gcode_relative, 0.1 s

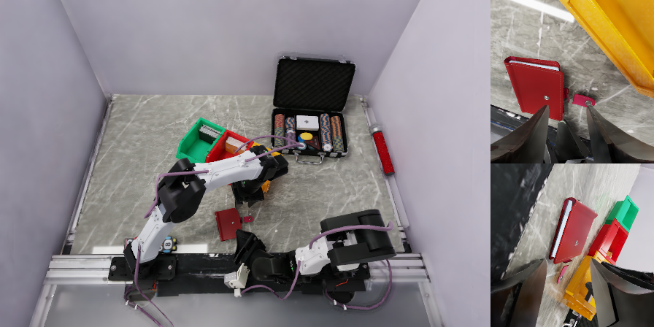R 86 -3 36, 50 72 -48, 26 40 88, 50. L 200 -7 64, 9 29 -95, 27 -93 -26, 43. Camera -178 11 960, 51 -3 -86, -1 -100 2

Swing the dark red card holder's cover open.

T1 G91 G1 X1.7 Y2.6 Z0.0 A0.0 B0.1 C0.1 S49.9
T2 G91 G1 X-1.9 Y0.9 Z0.2 A0.5 B0.5 C-0.2 S0.0
